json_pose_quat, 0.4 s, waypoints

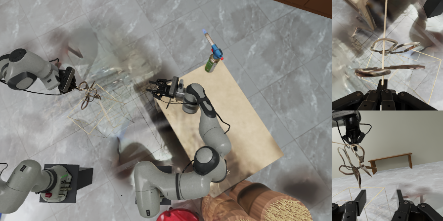R 572 -282 171, 25 97 0, 95 -25 -18, 53. L 517 120 282, -9 -27 -96, -96 29 1, 2. Camera 183 -395 1347, 20 1 -98, 2 -100 0
{"right": {"position": [0.572, -0.282, 0.171], "rotation": [0.481, -0.596, -0.379, -0.520], "gripper": 0.053}, "left": {"position": [0.517, 0.120, 0.282], "rotation": [0.118, 0.590, -0.794, 0.082], "gripper": 0.002}}

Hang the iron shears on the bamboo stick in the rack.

{"right": {"position": [0.573, -0.291, 0.170], "rotation": [0.481, -0.595, -0.383, -0.518]}, "left": {"position": [0.505, 0.155, 0.268], "rotation": [0.129, 0.509, -0.848, 0.074], "gripper": 0.000}}
